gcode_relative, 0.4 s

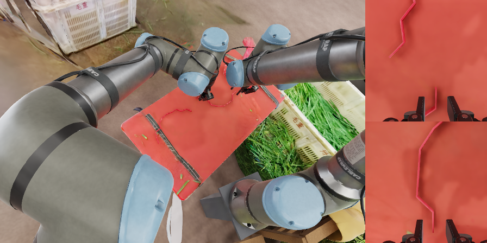R 430 -553 396, 0 0 -100, 93 38 0, 31. L 447 -375 399, 0 -11 -99, 100 4 0, 30. Camera 111 -33 1075, 32 -30 -90, -36 -92 18

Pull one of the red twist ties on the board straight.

T1 G91 G1 X0.2 Y0.0 Z-7.4
T2 G91 G1 X0.0 Y0.1 Z-8.8 A0.0 B0.0 C0.0 S30.3
